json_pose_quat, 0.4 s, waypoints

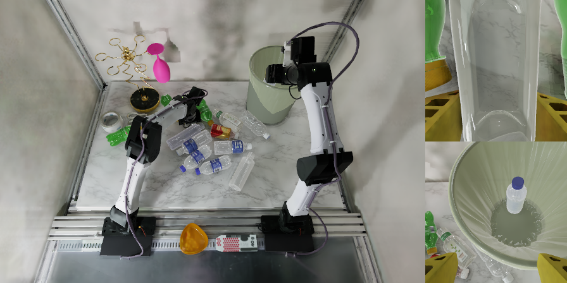R 461 -261 354, 70 7 -71, 3 -100 -6, 62. L 492 92 29, 39 7 -92, 19 -98 1, 50. Camera -166 -6 965, 50 -1 -87, -1 -100 1
{"right": {"position": [0.461, -0.261, 0.354], "rotation": [0.035, -0.924, -0.003, -0.381], "gripper": 0.062}, "left": {"position": [0.492, 0.092, 0.029], "rotation": [0.015, -0.975, -0.097, -0.199], "gripper": 0.050}}

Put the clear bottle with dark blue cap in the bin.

{"right": {"position": [0.424, -0.212, 0.361], "rotation": [0.121, -0.936, -0.041, -0.329]}, "left": {"position": [0.482, 0.097, 0.048], "rotation": [0.027, -0.978, -0.093, -0.183], "gripper": 0.033}}
